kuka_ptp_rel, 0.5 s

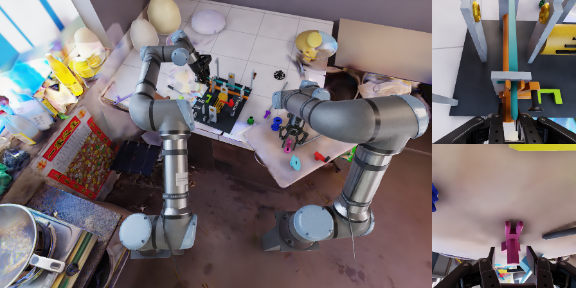R joints -86 -117 -105 -90 107 17, 386 -343 32, -66 25 -71, -35 -94 0, 51. L joints -91 -154 -34 -94 64 119, 808 42 48, -21 -43 -88, -89 46 -1, 18. Camera -122 18 1068, 47 0 -89, -4 -100 -2

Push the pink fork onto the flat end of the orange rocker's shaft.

R: PTP_REL {A1 -0.12, A2 -0.06, A3 -0.14, A4 0.18, A5 0.19, A6 0.11}
R: GRIP(11.7)
L: GRIP(0.0)
